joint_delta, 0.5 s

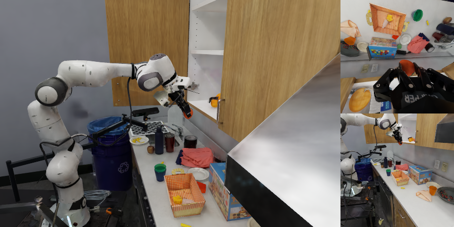R joints 8 -16 6 -112 17 125 -13, 563 196 516, 41 33 -85, -39 91 16, 45. Camera 487 -865 841, -1 96 -29, 100 1 0

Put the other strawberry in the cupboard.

R441631593661302614677460
